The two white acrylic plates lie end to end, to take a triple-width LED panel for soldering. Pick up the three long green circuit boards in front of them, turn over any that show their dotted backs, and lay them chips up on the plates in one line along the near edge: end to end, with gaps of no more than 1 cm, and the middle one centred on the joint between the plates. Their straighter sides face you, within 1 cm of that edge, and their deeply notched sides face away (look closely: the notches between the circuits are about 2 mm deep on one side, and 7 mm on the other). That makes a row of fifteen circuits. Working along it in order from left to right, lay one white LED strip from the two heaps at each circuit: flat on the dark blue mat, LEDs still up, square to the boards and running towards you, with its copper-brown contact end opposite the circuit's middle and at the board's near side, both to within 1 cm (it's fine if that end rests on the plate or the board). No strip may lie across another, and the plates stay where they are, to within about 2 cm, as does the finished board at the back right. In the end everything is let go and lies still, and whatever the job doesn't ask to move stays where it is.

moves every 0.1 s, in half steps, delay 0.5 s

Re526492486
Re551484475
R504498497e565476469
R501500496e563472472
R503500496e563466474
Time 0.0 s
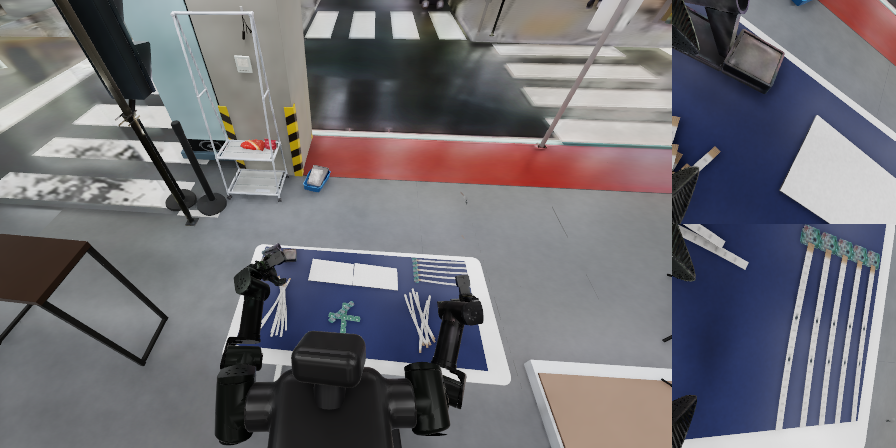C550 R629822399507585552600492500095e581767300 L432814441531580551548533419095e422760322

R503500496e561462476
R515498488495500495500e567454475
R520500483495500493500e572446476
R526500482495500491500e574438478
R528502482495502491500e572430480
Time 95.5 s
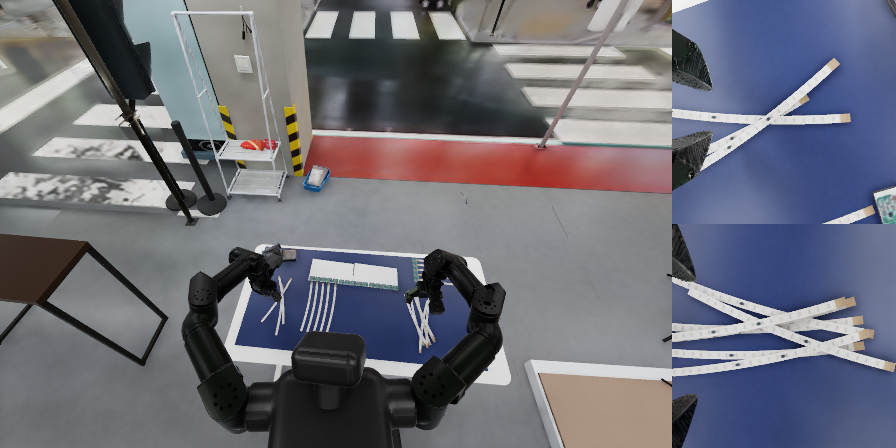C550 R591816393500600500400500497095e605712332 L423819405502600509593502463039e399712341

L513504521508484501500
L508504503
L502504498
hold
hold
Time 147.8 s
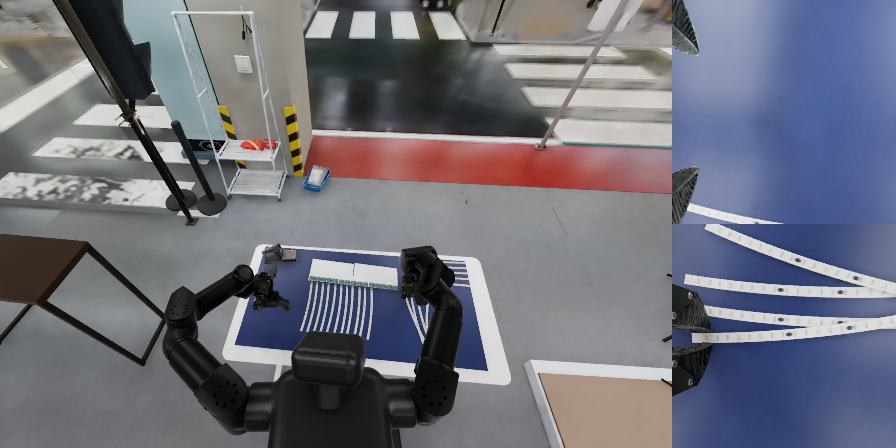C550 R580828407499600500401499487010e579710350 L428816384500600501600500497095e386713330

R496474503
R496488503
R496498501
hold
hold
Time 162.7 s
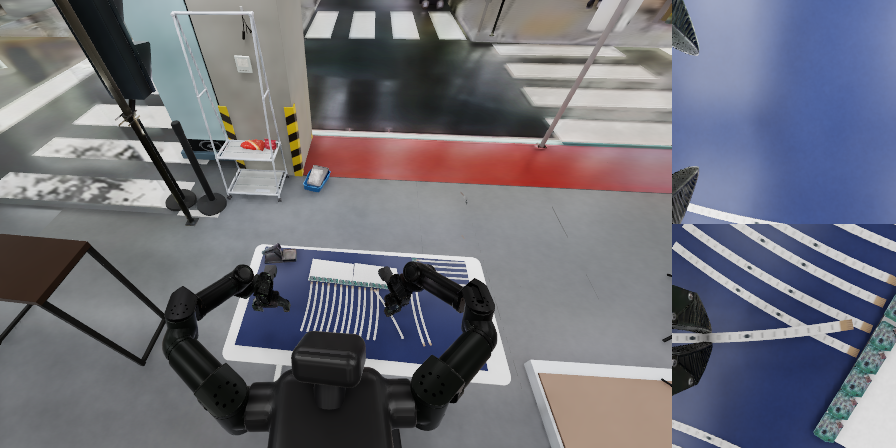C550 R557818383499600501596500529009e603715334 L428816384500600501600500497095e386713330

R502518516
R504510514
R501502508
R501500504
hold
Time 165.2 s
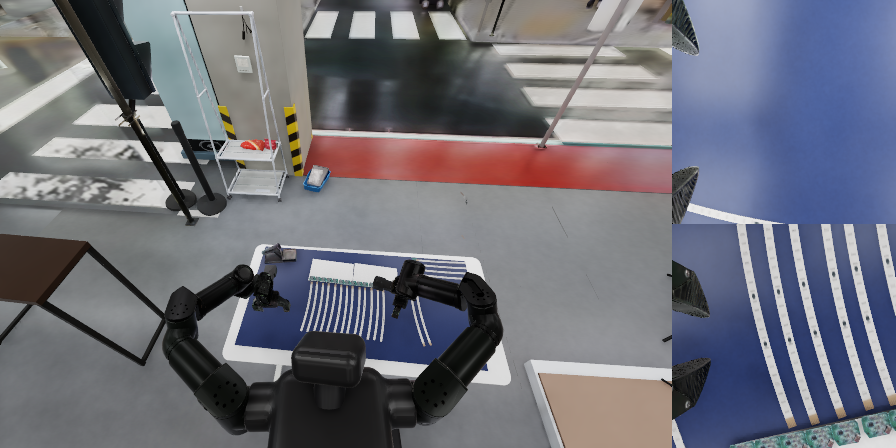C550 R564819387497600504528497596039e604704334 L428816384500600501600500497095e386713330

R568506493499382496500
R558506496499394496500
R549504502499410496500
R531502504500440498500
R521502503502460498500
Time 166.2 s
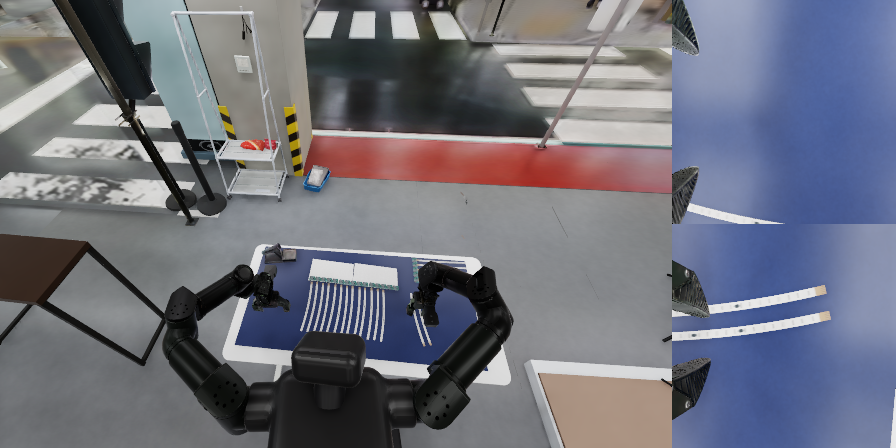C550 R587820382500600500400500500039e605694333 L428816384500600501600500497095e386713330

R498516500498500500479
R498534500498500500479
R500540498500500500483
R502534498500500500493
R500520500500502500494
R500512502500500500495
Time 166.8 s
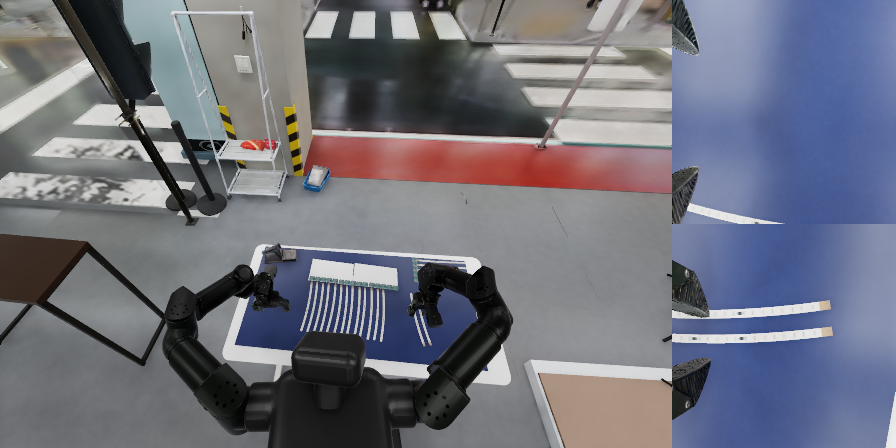C550 R588820382500600500400500494039e605694333 L428816384500600501600500497095e386713330

R500506502500500500489
R500502502502500500491
R502502502502500500493
R504502501
R506484501
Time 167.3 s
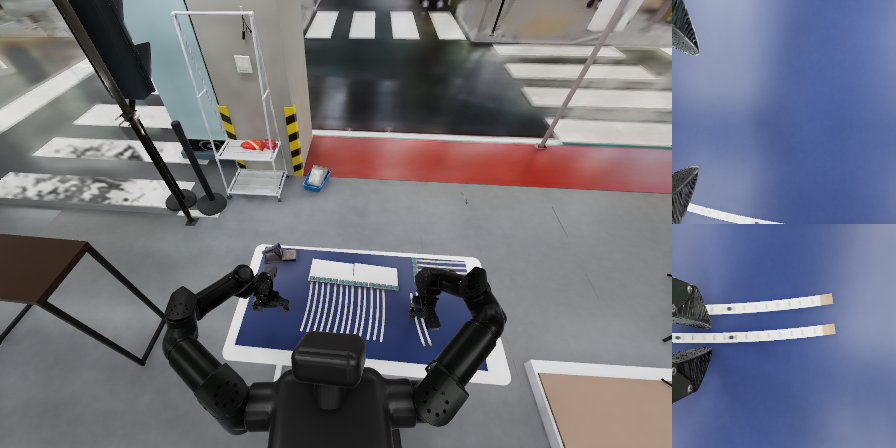C550 R587828382500600500400500494018e603698336 L428816384500600501600500497095e386713330

R506466501
R502456502
R498458502
R500476502
R500490502
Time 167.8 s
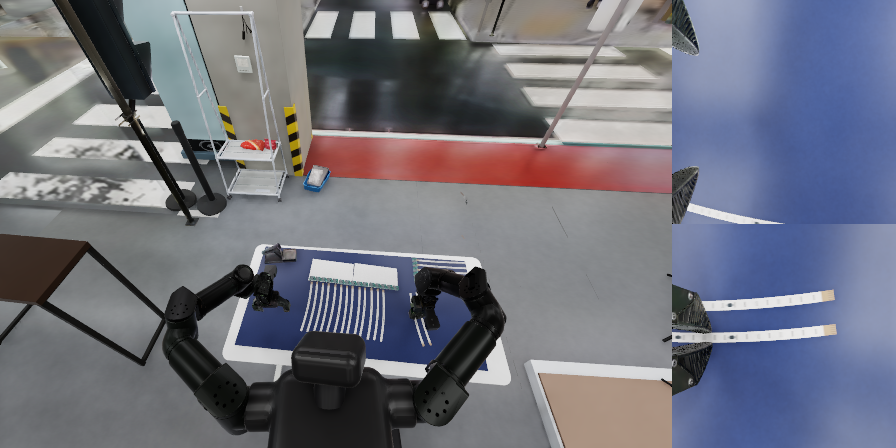C550 R587827382500600500400500494009e603698336 L428816384500600501600500497095e386713330

hold
hold
hold
hold
hold
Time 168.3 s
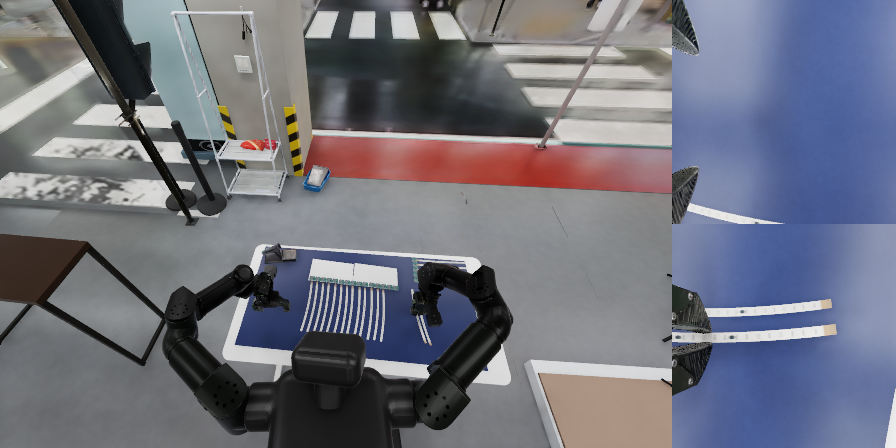C550 R587819383500600500400500494009e605693333 L428816384500600501600500497095e386713330

hold
R498500498500512500500
R494500499500524500500
R486498502500544500500
R482498500500560500500
R477498497500570502500
R473498497500574502500
R471498496498576502500
R469498496498576502500
R471498498500576502500
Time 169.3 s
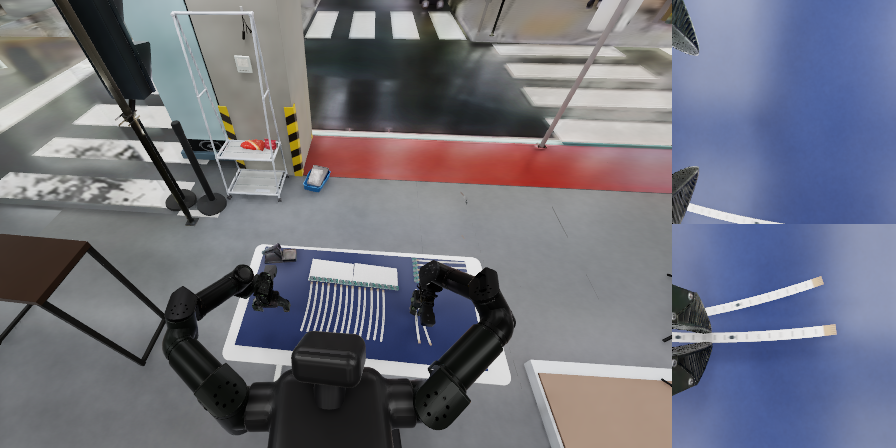C550 R586819383501600500402501518009e607694331 L428816384500600501600500497095e386713330

R469498496500574502500
R469498496500574500500
R467498498500574500500
R466498500500574502500
R468500500500574502500
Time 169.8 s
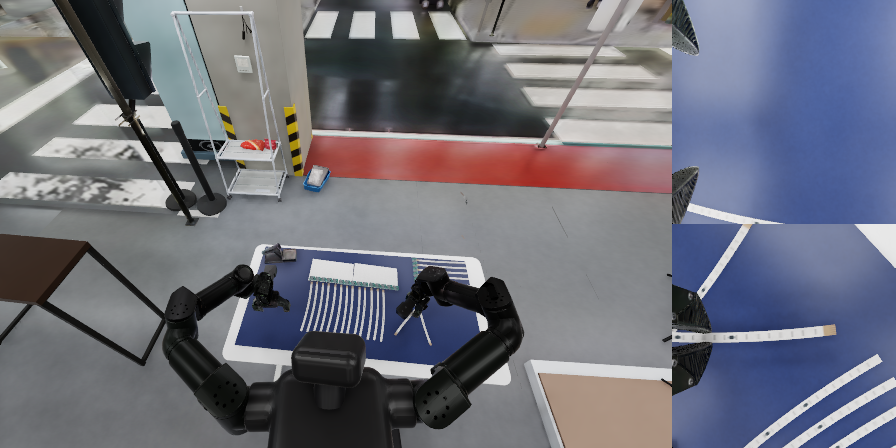C550 R580818383501600500436500577009e611696326 L428816384500600501600500497095e386713330

R468502500500574500500
R466502502500574500500
R466502504500576502500
R468504502500576502500
R470506500498576502500
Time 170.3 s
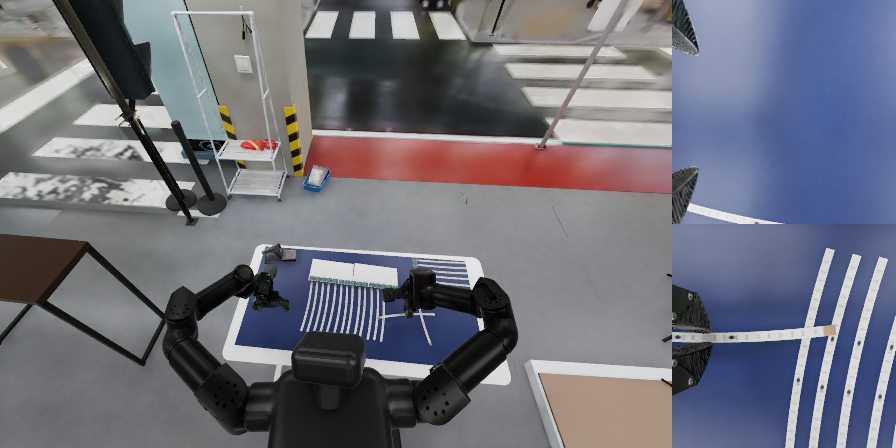C550 R574817383500600500502500600009e609700329 L428816384500600501600500497095e386713330

R470508500498578502500
R472510500498578502500e492526501
R471512498498580502500e501516494
R482512498498582500500
R485514494496580501500
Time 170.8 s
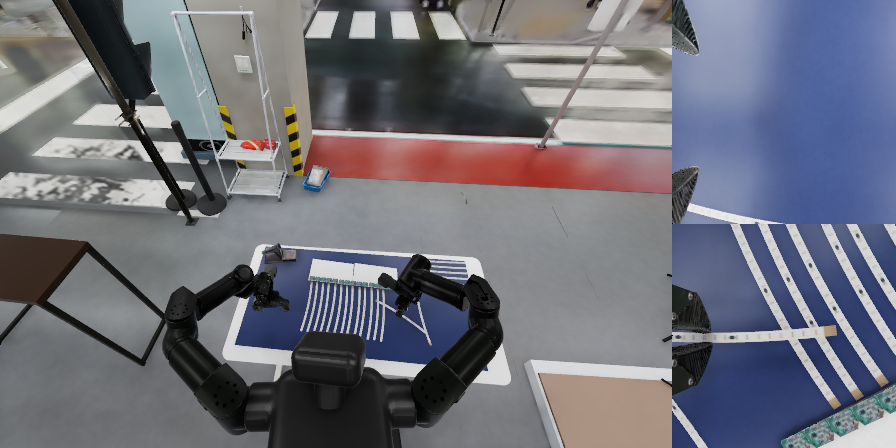C550 R568818383501600501566499576009e604709334 L428816384500600501600500497095e386713330

R487528492496564501500
R485542492498548500500
R494540499498524498500
R499530504498506500500
R500516514
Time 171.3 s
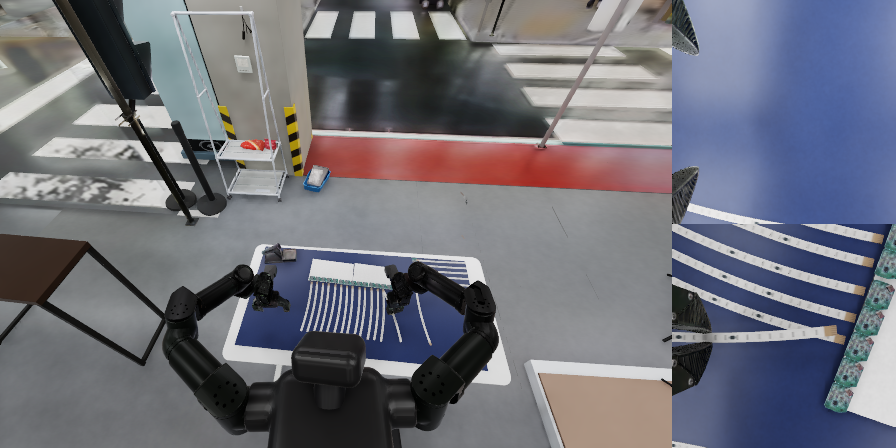C550 R560819384500600501599500514009e603716333 L428816384500600501600500497095e386713330

R504508512
R503504508
R503502504
hold
hold
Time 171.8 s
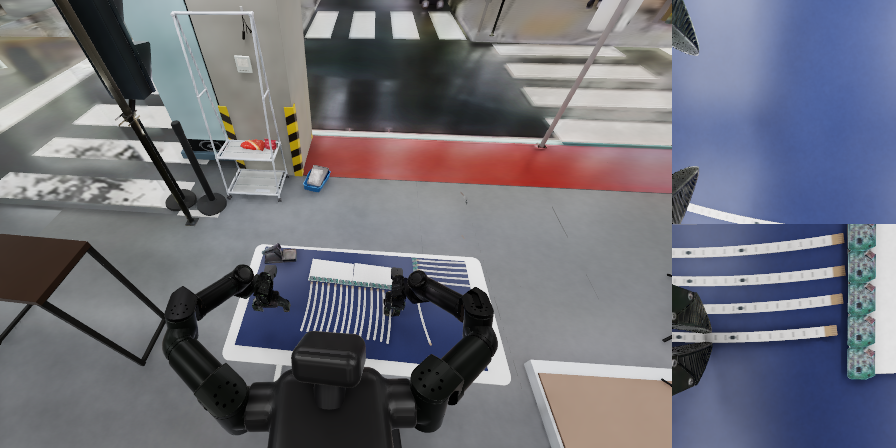C550 R558827385499600500599501485009e604721331 L428816384500600501600500497095e386713330

hold
R500500500500500500508
R500500500500500500508
R500482500500498500507
R502464500
R512462500500462500525
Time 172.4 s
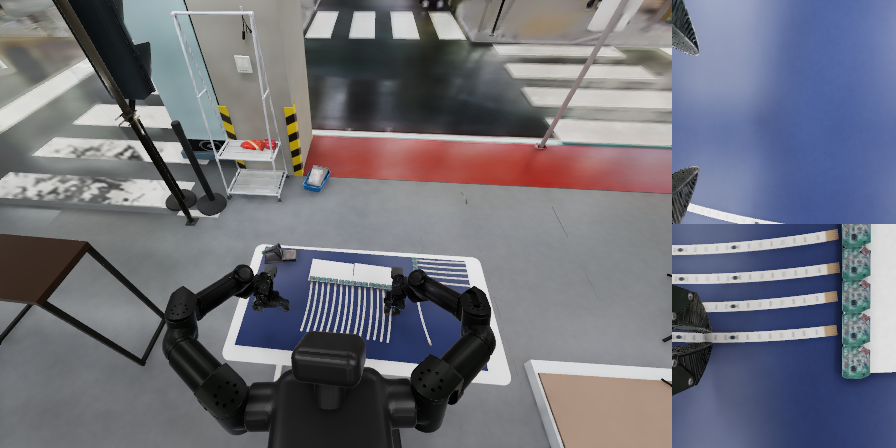C550 R559827386499600500599500485009e603721332 L428816384500600501600500497095e386713330

R524472501502428500524
R537480507502412500519
R541484505502404500508
R541484507502400498500
R538486501502392500500
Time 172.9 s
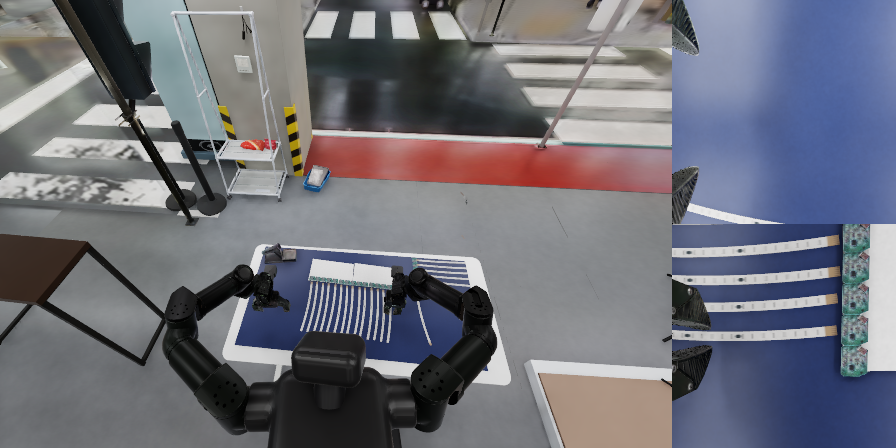C550 R559824385500600499600500492018e603719332 L428816384500600501600500497095e386713330

R546488498502384498500e530436482
R537488491499410496500e526446482
R540488483497402494500e531446474
R543494486497398496500
R549498488498400498500
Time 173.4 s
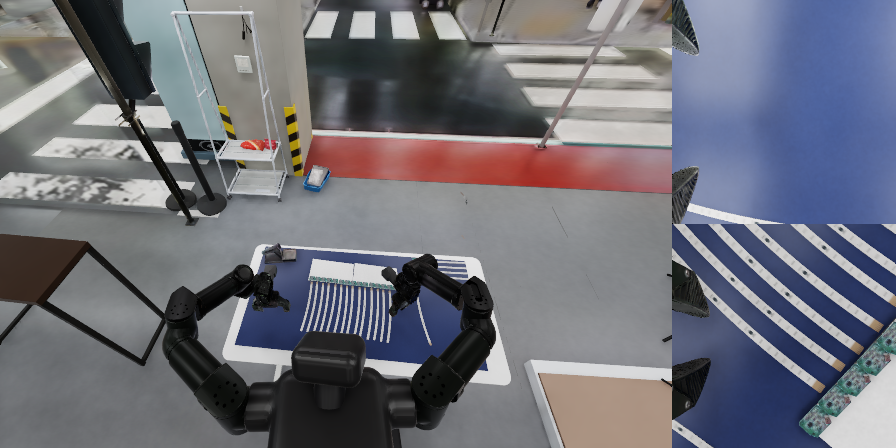C550 R567821386499600500579501561039e602712335 L428816384500600501600500497095e386713330

R551500487500402498500
R551500491500402498500
R552502493500402498500
R552502497502402498500
R550504497500404498500
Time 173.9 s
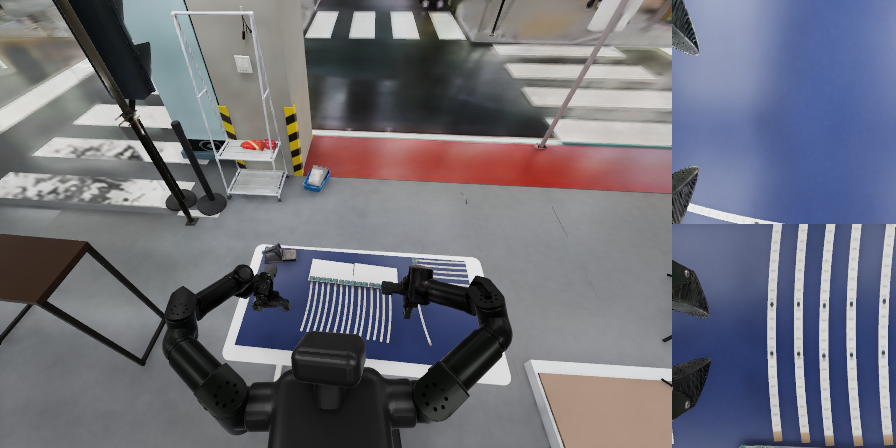C550 R575819385499600500506500600039e608702330 L428816384500600501600500497095e386713330

R546504498500404498500
R540502501500410498500
R538504499500418498500
R526502501500440498500
R518502498500460498500
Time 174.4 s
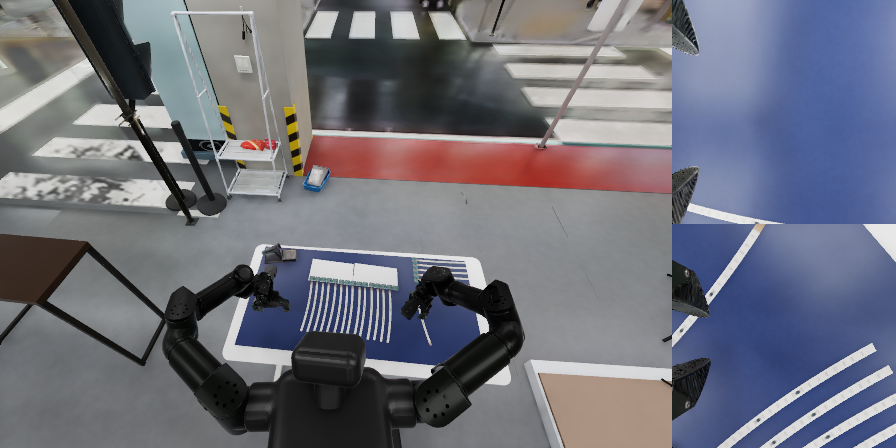C550 R584819384499600500429499571039e613698325 L428816384500600501600500497095e386713330

R508500499500482500500
hold
hold
hold
hold
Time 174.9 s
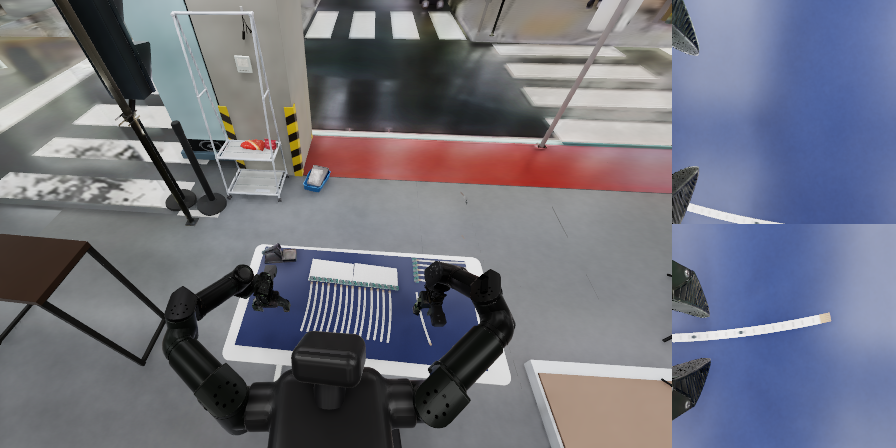C550 R594820383500600500400500499039e607696331 L428816384500600501600500497095e386713330

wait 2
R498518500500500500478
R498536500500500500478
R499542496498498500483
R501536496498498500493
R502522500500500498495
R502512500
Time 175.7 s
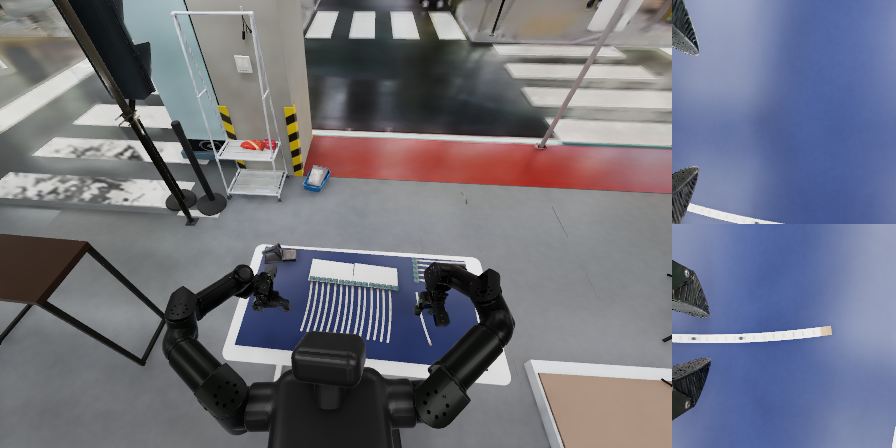C550 R594821383500600500400500495038e607696332 L428816384500600501600500497095e386713330

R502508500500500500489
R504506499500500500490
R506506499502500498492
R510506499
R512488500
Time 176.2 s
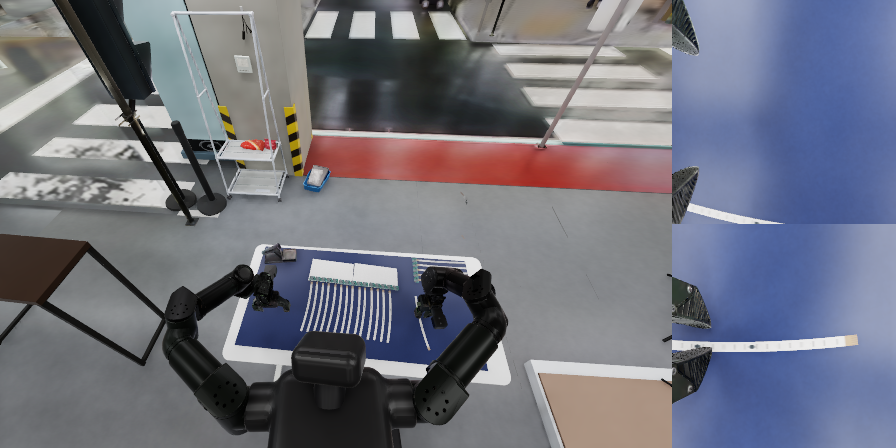C550 R594827383500600500400500494018e604699334 L428816384500600501600500497095e386713330

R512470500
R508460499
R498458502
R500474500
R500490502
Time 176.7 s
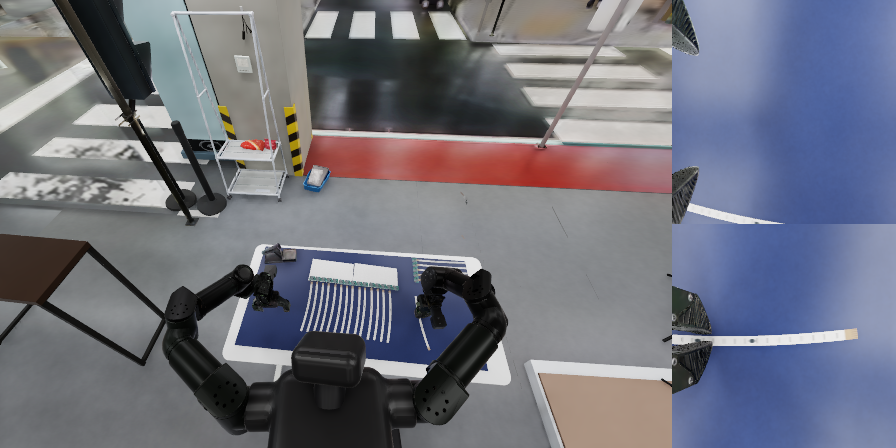C550 R593827383499600500400499494007e605699334 L428816384500600501600500497095e386713330

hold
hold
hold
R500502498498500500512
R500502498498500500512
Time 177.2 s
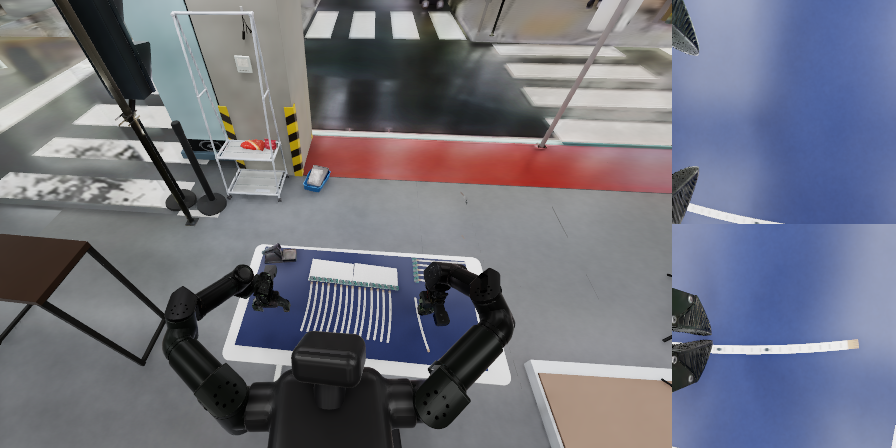C550 R594819383500600501400500494005e607695332 L428816384500600501600500497095e386713330

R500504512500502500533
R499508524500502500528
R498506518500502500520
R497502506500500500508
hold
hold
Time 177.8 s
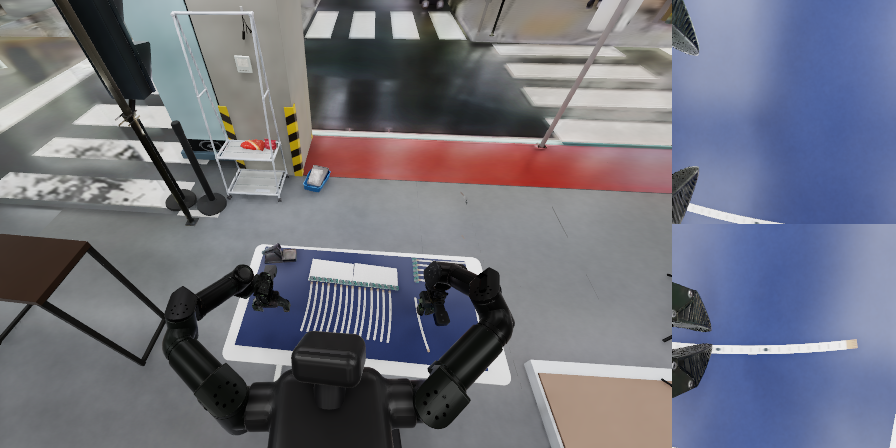C550 R594819383500600500400500494012e606695332 L428816384500600501600500497095e386713330

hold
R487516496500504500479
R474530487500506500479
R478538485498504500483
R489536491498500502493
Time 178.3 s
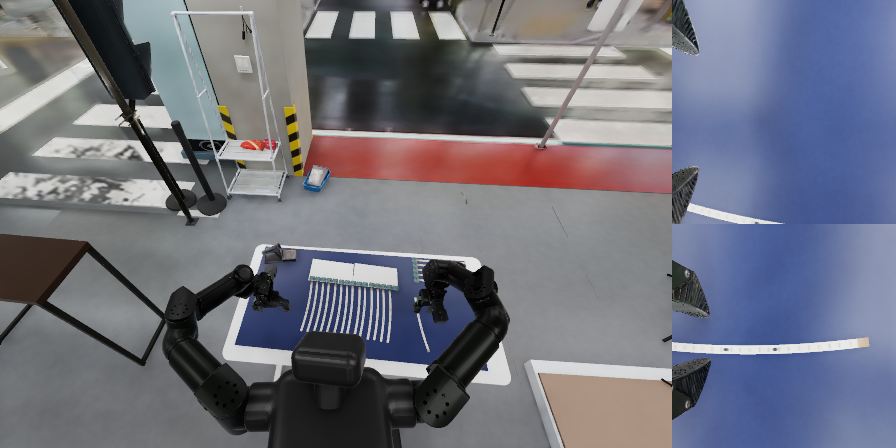C550 R594820386500600500400500496039e604696334 L428816384500600501600500497095e386713330

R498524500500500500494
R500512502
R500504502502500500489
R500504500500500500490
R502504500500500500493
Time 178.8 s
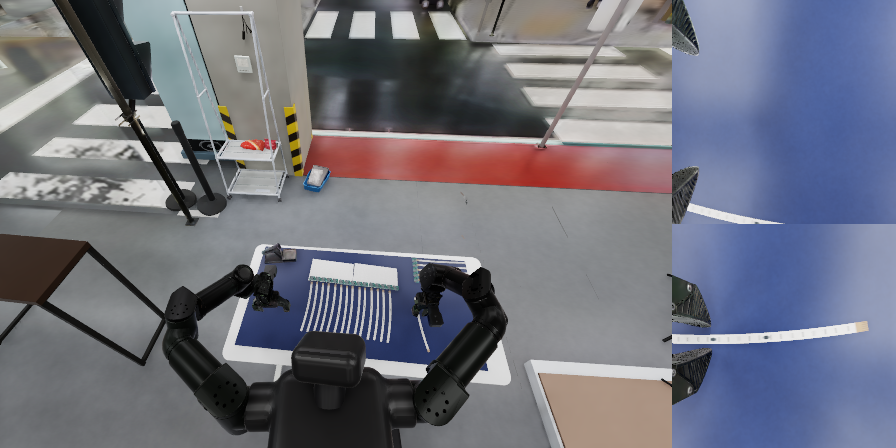C550 R591826384500600500400500498020e604698335 L428816384500600501600500497095e386713330

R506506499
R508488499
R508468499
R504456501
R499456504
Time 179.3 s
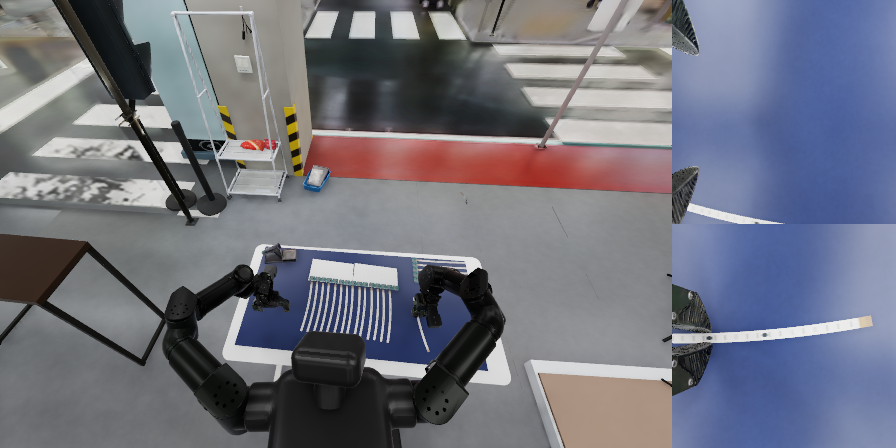C550 R590828384499600500400499498009e603700335 L428816384500600501600500497095e386713330

R500474500
R500490500
hold
hold
hold
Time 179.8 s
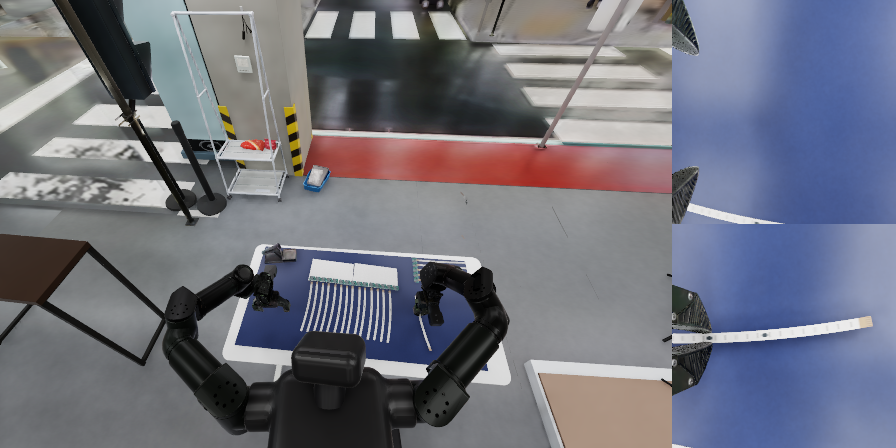C550 R591822384500600500400500498009e604697334 L428816384500600501600500497095e386713330

R497500496500512500500
R494498497500524500500
R487498496500544500500
R483496494500560500500
R478498489500570502500
R476496487500574502500
R472496488500576502500
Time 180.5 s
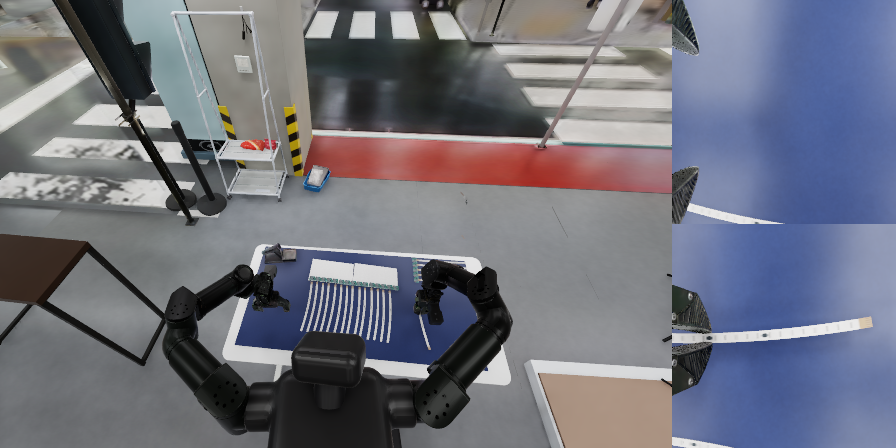C550 R590820384500600500400500504009e606696332 L428816384500600501600500497095e386713330

R470494490500576502500
R470496488498576502500
R472498488498574502500
R472498488500574502500
R470498488500576502500
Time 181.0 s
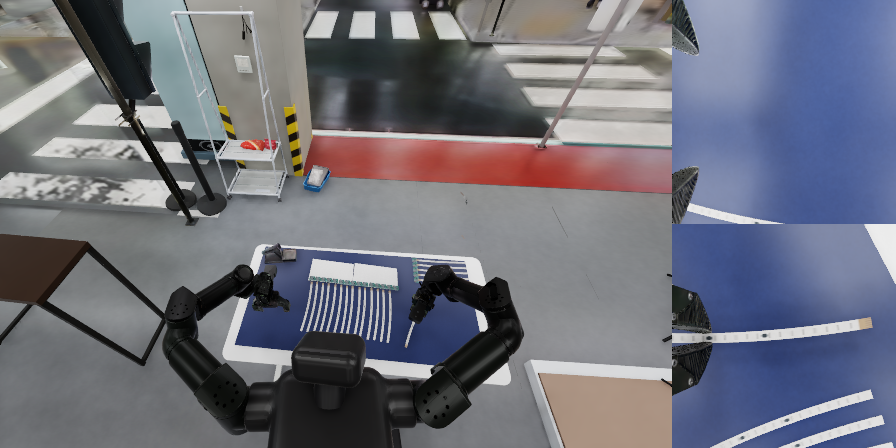C550 R587819383501600500420501559009e612697326 L428816384500600501600500497095e386713330

R470498488500574502500
R469500492500574500500
R469500492500574500500
R467500492500574502500
R471502492500576502500
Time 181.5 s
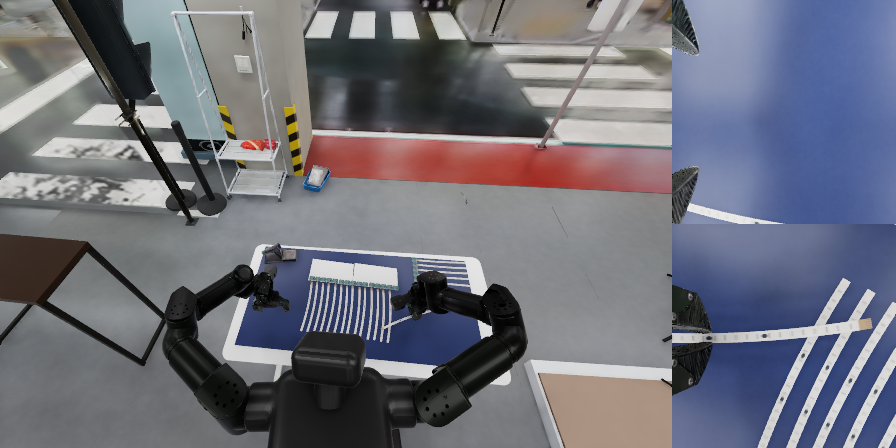C550 R581818380500600500478500598009e614699323 L428816384500600501600500497095e386713330

R473504491498576502500
R471506492498576502500
R473508493498576502500
R474510489498578502500
R478510489498580502500e510514485
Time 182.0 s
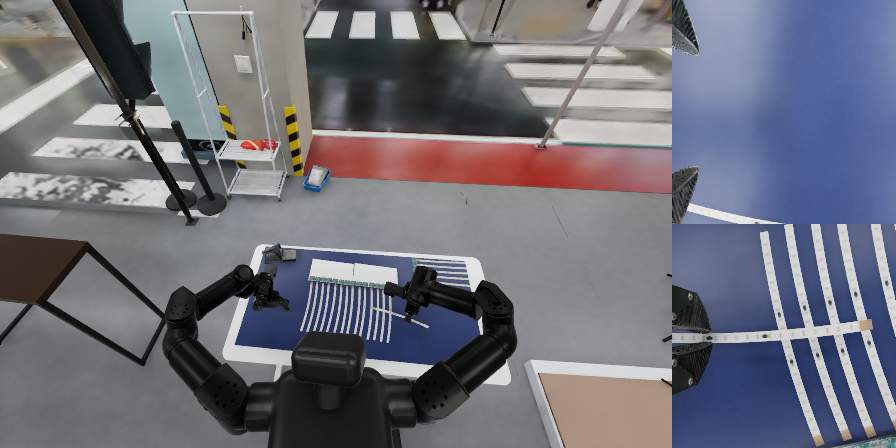C550 R575818378500600501546499589009e611705327 L428816384500600501600500497095e386713330

R482510486496580501500e517508478
R488510485498578498500
R484526486498562500500
R488544483496548501500
R493540495498526500500
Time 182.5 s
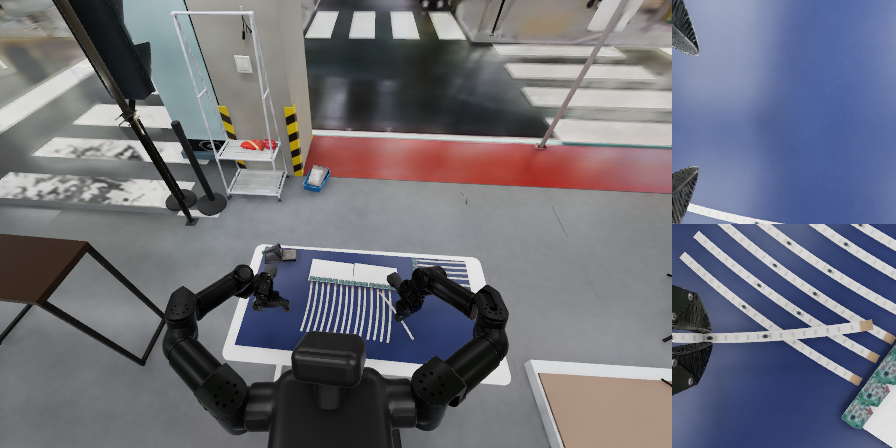C550 R568819377500600502589499545009e609713328 L428816384500600501600500497095e386713330

R498532500498506500500
R502518512
R504508514
R501502508
hold
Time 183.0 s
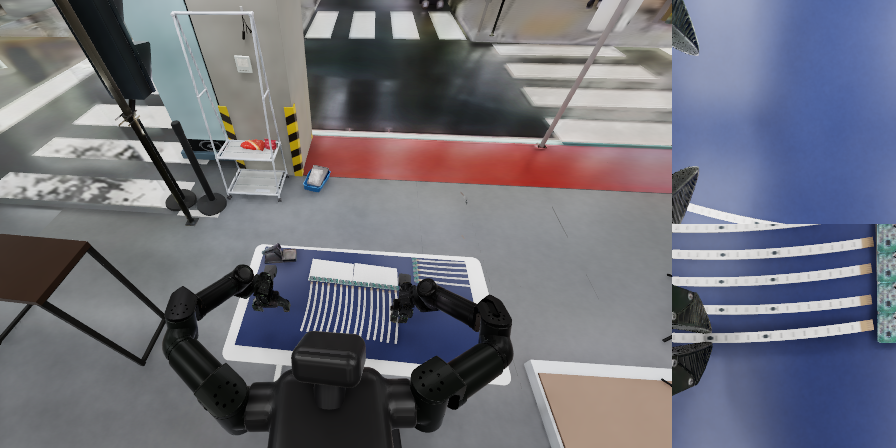C550 R564823376500600501599500484009e612717323 L428816384500600501600500497095e386713330

hold
hold
R500500500500500500508
R500500500500500500508
R502480500500500500507
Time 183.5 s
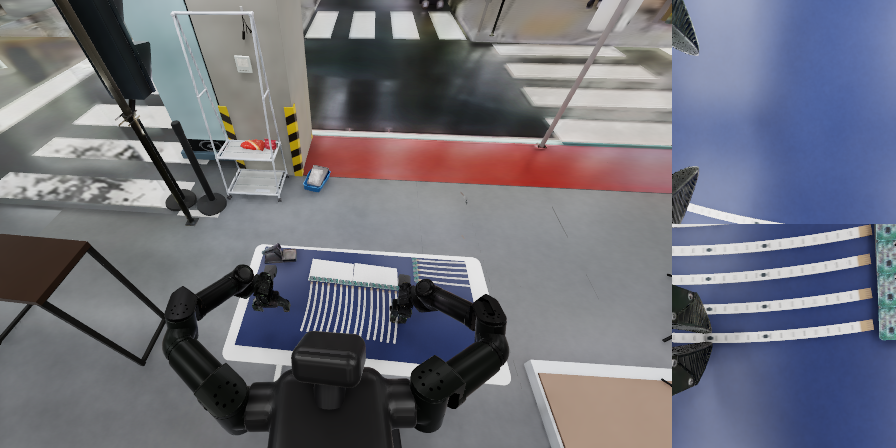C550 R564827377500600500598500481009e610719324 L428816384500600501600500497095e386713330

R502460500
R537446503502500500540
R573442504502500500540
R586456507502502500536
R566474510502502500518
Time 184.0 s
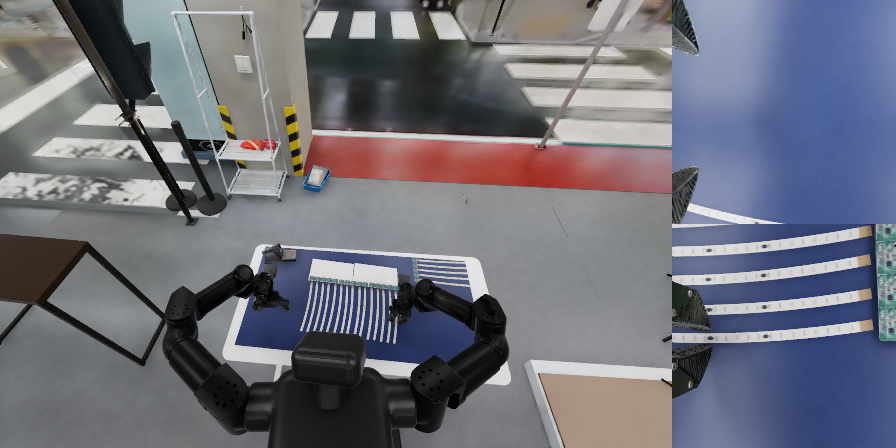C550 R564827377500600500598500481013e610719324 L428816384500600501600500497095e386713330

R549486506500502500508
R539488503
R535488504
R525492503
R521494503
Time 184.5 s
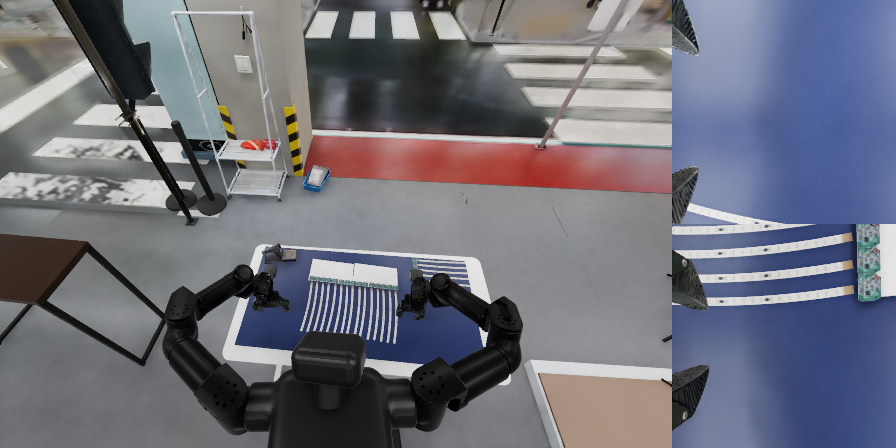C550 R577816377500600500598500482055e615713319 L428816384500600501600500497095e386713330

R516494502
R519494504
R517494504
R516494502
R514496502
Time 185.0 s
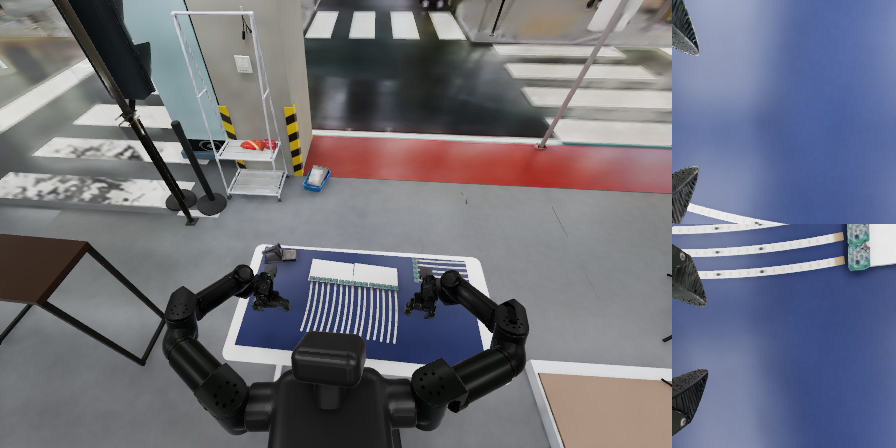C550 R585814377500600500598500482059e617711317 L428816384500600501600500497095e386713330

R512496502
R508496503
R504498503
hold
hold
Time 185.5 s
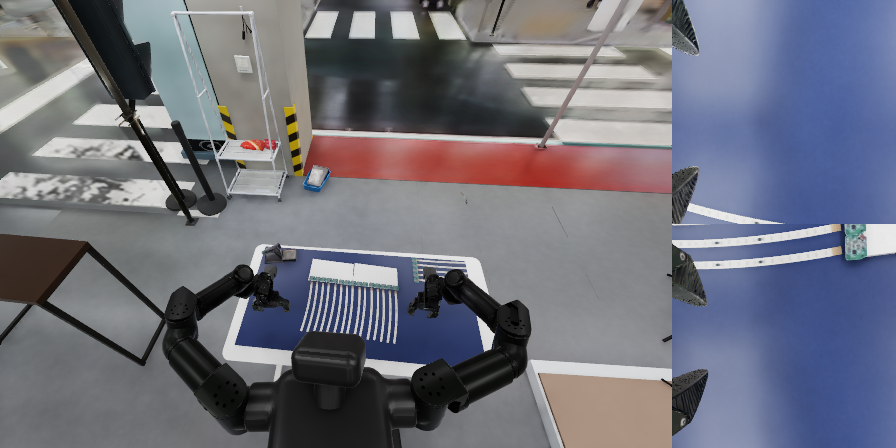C550 R588813377500600500598500482059e618710316 L428816384500600501600500497095e386713330

hold
hold
hold
hold
hold
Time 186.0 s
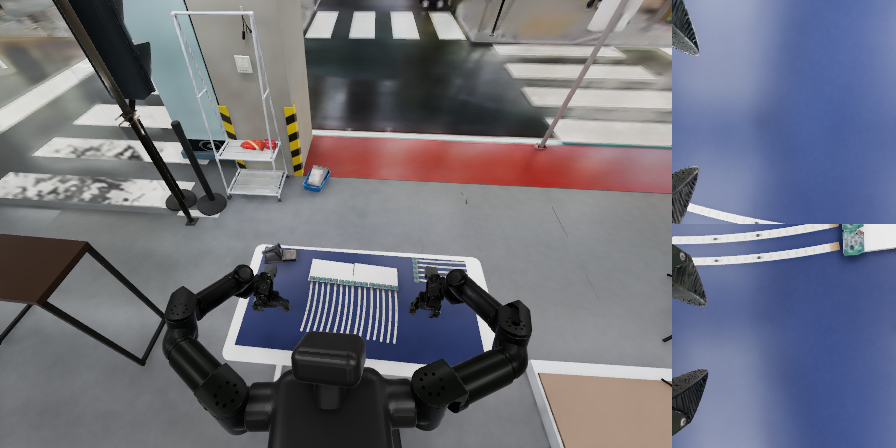C550 R589813377500600500598500481059e618710316 L428816384500600501600500497095e386713330

hold
hold
hold
hold
hold
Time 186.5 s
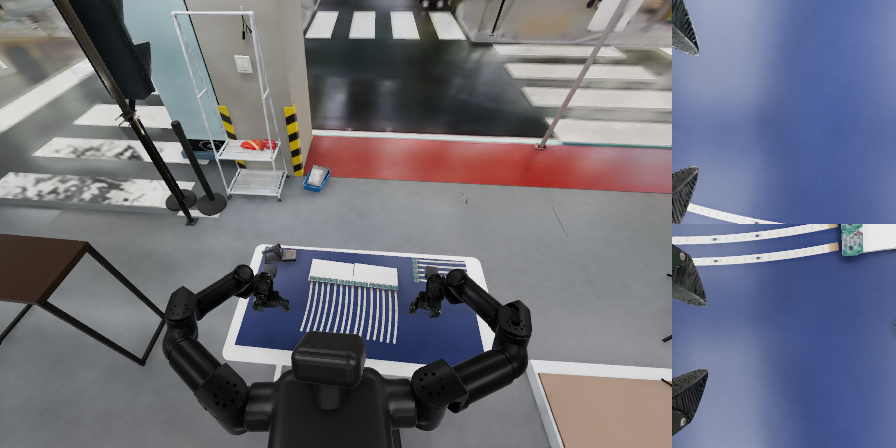C550 R589813378500600500598500481059e618710316 L428816384500600501600500497095e386713330

hold
hold
hold
hold
hold
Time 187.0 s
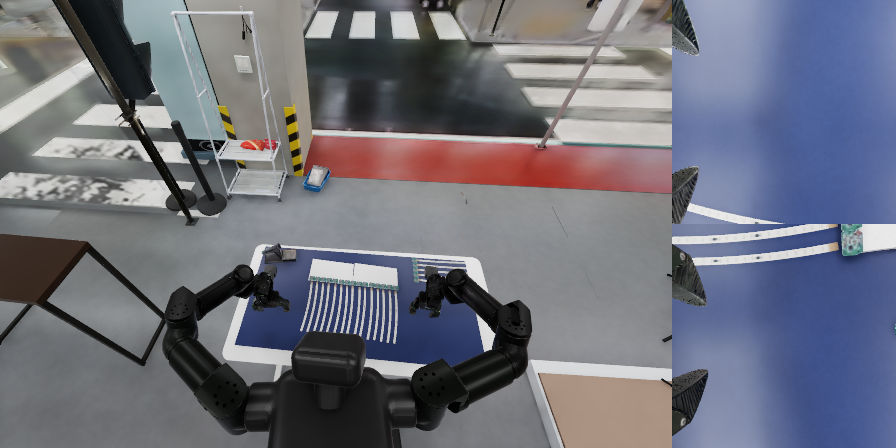C550 R589813378500600500598500481059e618710316 L428816384500600501600500497095e386713330

done
